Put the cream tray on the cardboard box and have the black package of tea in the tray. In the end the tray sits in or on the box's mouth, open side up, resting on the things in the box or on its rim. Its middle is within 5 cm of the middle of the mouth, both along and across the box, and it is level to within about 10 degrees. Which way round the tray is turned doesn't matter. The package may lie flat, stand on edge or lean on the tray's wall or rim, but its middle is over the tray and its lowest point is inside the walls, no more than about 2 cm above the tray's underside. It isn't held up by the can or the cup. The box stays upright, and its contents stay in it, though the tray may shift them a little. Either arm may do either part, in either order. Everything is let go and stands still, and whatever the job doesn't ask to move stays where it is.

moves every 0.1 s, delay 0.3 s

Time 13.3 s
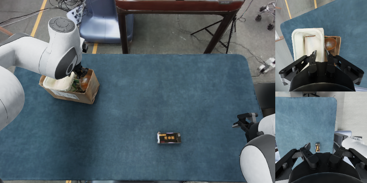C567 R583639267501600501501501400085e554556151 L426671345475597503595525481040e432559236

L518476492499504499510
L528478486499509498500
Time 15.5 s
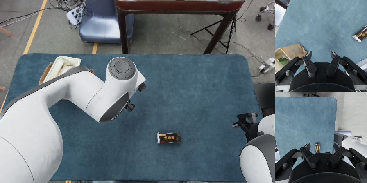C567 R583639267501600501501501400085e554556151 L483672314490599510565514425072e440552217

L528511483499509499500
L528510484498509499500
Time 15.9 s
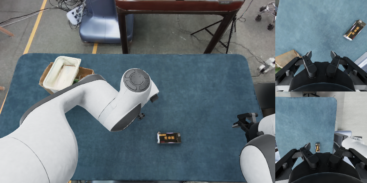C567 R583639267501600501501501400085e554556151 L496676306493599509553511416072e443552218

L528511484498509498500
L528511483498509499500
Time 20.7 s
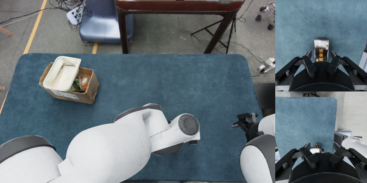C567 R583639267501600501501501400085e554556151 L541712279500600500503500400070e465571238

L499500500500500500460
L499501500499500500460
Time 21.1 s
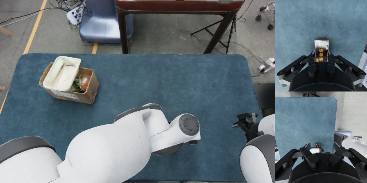C567 R583639267501600501501501400085e554556151 L541711279500600500504500400043e465571238

L498491500
L497483501500499500490
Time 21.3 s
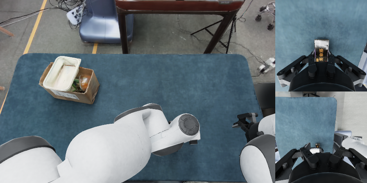C567 R583639267501600501501501400085e554556151 L541711279500600500504500400043e465571238

L484469509500494500490
L472463515500490500490
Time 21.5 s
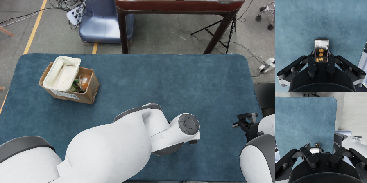C567 R583639267501600501501501400085e554556151 L540711279500600500504500400043e465570238

L468469517500490500490
L474477513500492499490
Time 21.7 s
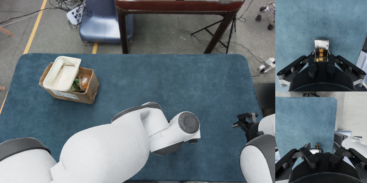C567 R583639267501600501501501400085e554556151 L540709280500600500504500400043e464569237

L480482509500493499490
L478479512500493500490
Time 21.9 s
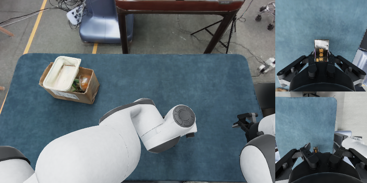C567 R583639267501600501501501400085e554556151 L532700284499600500514500401043e458564232

L475477513500493500490
L476478513499493500490
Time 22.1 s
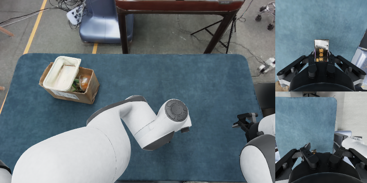C567 R583639267501600501501501400085e554556151 L527696286500600500520500402043e455560230

L476480512500493500490
L476480513500493500490
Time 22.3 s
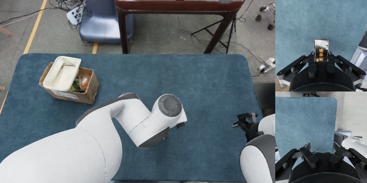C567 R583639267501600501501501400085e554556151 L523693289500600500524500403043e452559228

L477479512500493500490
L476479512500493500490
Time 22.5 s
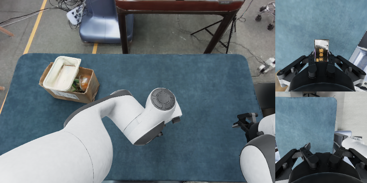C567 R583639267501600501501501400085e554556151 L517687292500600500531500405043e449556224

L476479513500493500490
L476480513500493499490
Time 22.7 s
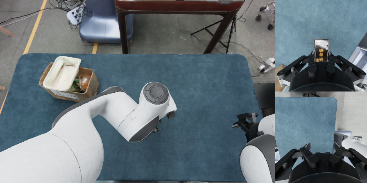C567 R583639267501600501501501400085e554556151 L512683295500600500536500407043e447554222

L476480513500493499490
L476479513500493500490
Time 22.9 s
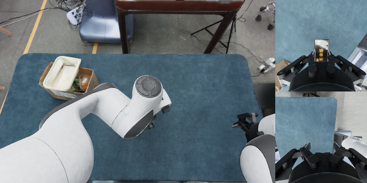C567 R583639267501600501501501400085e554556151 L506679298499600500542500409043e445553219

L477479512500493500490
L477479513500493500490
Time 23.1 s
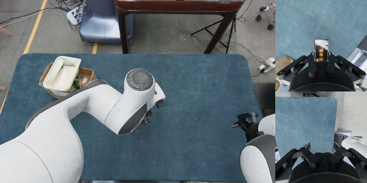C567 R583639267501600501501501400085e554556151 L501675301500600500547500412043e443552217

L476480514500493500490
L476480513500493500490
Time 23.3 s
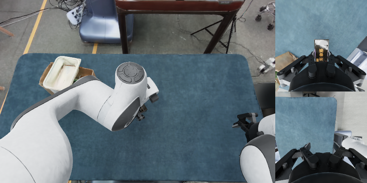C567 R583639267501600501501501400085e554556151 L496671303500600500552500414043e441551214

L477480513500493500490
L477480513500493500490
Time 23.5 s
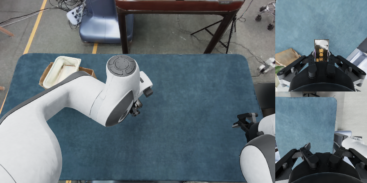C567 R583639267501600501501501400085e554556151 L490667306500600500556500417043e440550213

L477480514500493500490
L476480514500493500490
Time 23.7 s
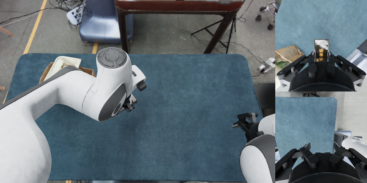C567 R583639267501600501501501400085e554556151 L485663309500600500561500420043e439550211

L476480513500492500490
L476480513500492499490
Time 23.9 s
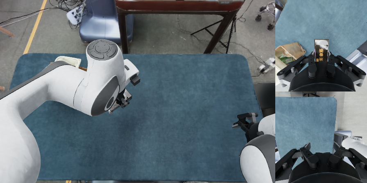C567 R583639267501600501501501400085e554556151 L480659312500600500565500424043e438549210

L476481514500493500490
L476481514500493500490
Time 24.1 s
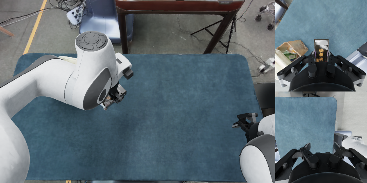C567 R583639267501600501501501400085e554556151 L474656315499600500569500428043e437549210

L476481514500493500490
L475482515500493500490
